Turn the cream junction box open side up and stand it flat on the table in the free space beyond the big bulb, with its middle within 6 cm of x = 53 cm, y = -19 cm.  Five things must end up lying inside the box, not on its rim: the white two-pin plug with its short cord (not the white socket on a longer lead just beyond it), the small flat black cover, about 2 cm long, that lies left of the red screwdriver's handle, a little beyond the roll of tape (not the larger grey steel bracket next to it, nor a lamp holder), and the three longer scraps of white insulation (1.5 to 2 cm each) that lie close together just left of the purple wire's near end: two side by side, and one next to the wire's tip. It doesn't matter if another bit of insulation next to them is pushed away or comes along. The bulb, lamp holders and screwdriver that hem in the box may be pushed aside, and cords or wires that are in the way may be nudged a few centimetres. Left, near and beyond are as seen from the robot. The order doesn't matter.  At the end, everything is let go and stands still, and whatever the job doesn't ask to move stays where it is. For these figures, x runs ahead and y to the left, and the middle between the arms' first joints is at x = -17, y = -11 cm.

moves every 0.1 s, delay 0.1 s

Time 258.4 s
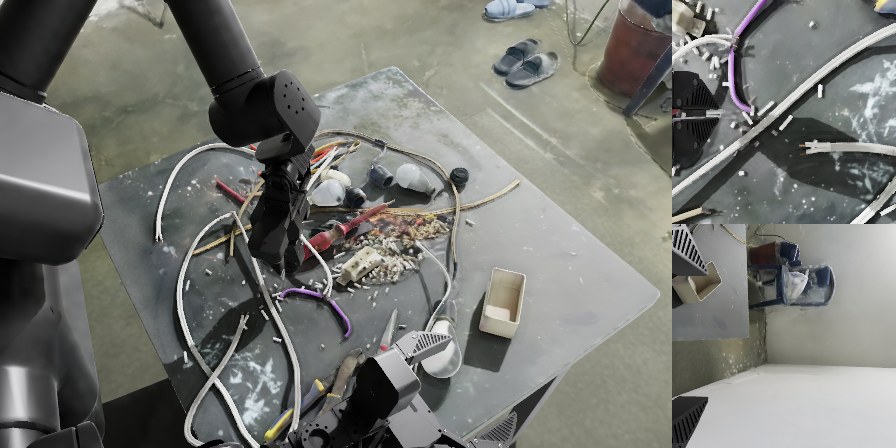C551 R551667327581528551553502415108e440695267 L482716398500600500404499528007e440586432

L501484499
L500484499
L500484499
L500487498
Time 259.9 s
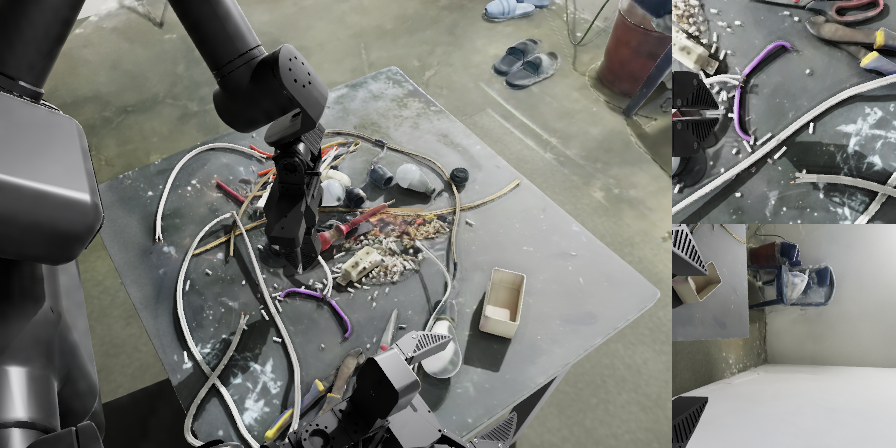C551 R551667327581528551553502415108e440695267 L493707394507600495402508519007e439584432

L582493471487481486500e523525495
L588489470485477486500e525529494
L590486473484474486500e525533492
L588485478482471488500e524536491
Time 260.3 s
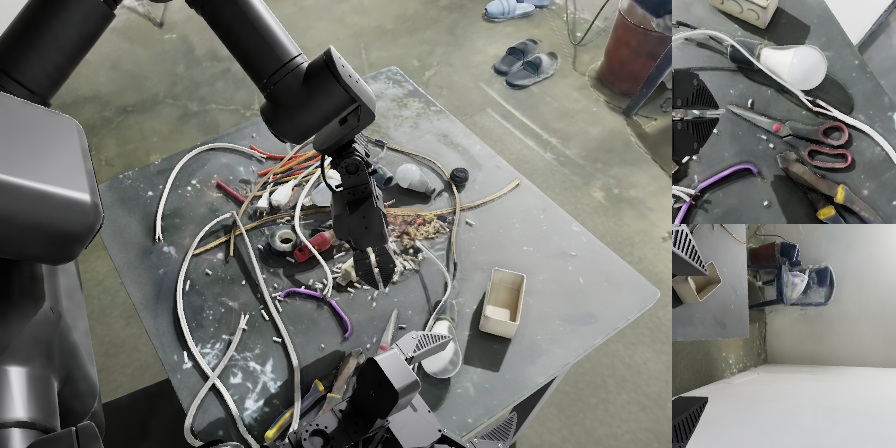C551 R551667327581528551553502415108e440695267 L527703382530593481405528484007e448595430

L581487485481469491500e522538490
L573490495481468493500e519539490
L562495502481468496500e516538490
L549502510482469499500e513537490
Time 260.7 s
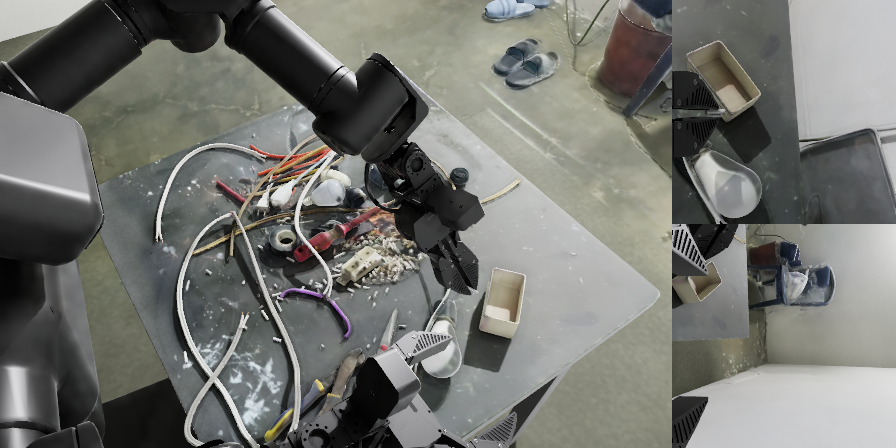C551 R551667327581528551553502415108e440695267 L560698377552582476428527437007e456609426

L537509514483472501500e510534490
L526514516485475503500e508530491
L517516515488479504500e506525491
L510513511490485504500e504519493
